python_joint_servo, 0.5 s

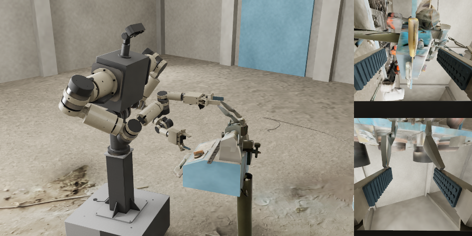R joints 159 -116 22 62 -41 -77 76, 589 -77 1109, 100 1 0, -1 100 0, 63. L joints -68 -102 112 -91 -142 27 75, 364 129 760, 87 -49 2, 0 5 100, 74. Camera 983 -1730 1634, -33 88 -34, 94 35 0
right.servo_j([2.774, -2.022, 0.376, 1.085, -0.712, -1.347, 1.322])
right.gripper.move(0.063)
left.servo_j([-1.185, -1.775, 1.952, -1.596, -2.476, 0.480, 1.301])
left.gripper.move(0.074)

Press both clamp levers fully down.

right.servo_j([2.610, -1.969, 0.291, 1.057, -0.850, -1.309, 1.520])
left.gripper.move(0.076)
